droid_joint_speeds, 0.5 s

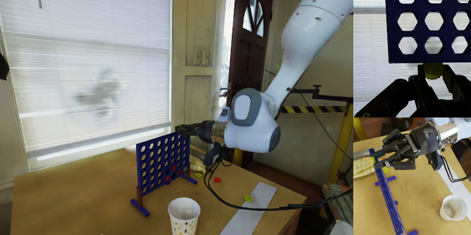R joints 7 12 3 -138 -146 123 164, 651 14 261, 94 -31 -14, 31 95 0, 31. Camera 363 636 479, 43 -87 -25, -89 -45 1

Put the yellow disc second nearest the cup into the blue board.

[0.00, -0.01, 0.00, 0.00, 0.00, 0.00, 0.00, 1.00]
